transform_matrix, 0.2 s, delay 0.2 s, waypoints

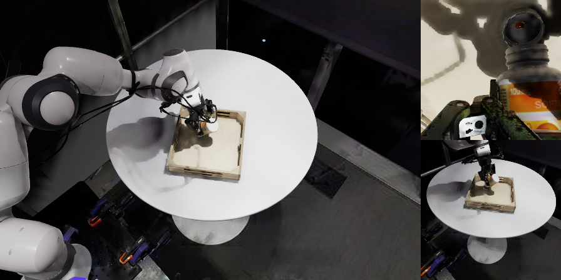R 678 31 66, 5 -36 -93, 99 12 1, 56. Camera 198 -454 1017, 40 38 -84, 69 -72 0
matrix: -0.113 0.992 0.051 0.678 0.925 0.124 -0.360 0.031 -0.363 0.007 -0.932 0.066; gripper: 0.056

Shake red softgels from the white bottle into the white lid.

matrix: 0.012 0.997 0.077 0.673 0.932 0.017 -0.363 0.033 -0.364 0.076 -0.928 0.064; gripper: 0.015
